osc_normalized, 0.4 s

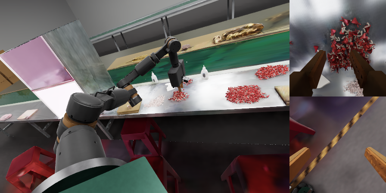R 488 -420 -325, 48 0 -88, -4 -100 -2, 72. L 582 613 49, -1 0 -100, -85 -53 1, 29. Base. Head 63 49. Camera 207 42 545, 21 80 -57, 82 -46 -34

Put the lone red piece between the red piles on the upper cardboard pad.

[-0.002, -0.001, 0.000, 0.000, 0.000, 0.000, -1.00, 0.111, -0.095, -0.046, -0.004, -0.019, -0.137, 0.23, 0.000, 0.000, -0.009, 0.000, 0.000]
